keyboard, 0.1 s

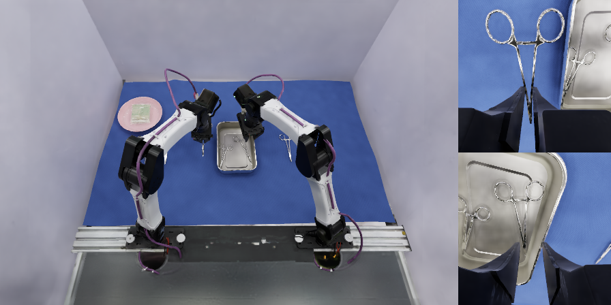R 99 875 566, -7 96 26, 96 -1 28, 32. L -91 854 540, -1 92 39, 100 1 2, 12. Camera 952, 1 87 49, 100 -2 0

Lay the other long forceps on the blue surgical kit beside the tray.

R> a3 f8 w2 L> a1 f10 s1 x12
